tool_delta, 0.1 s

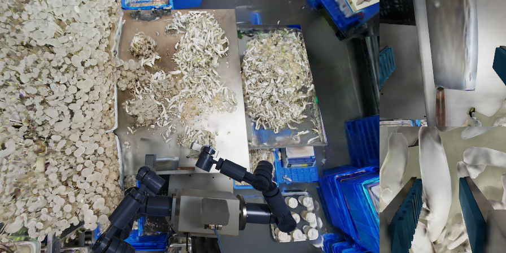R 85 1218 26, -6 100 4, -94 -7 34, 25. L -199 1077 -87, -2 100 -1, 1 1 100, 71. Camera 1242, 1 99 15, 100 -1 0

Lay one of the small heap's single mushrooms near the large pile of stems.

R500500499500500500497 L500500500500500500499
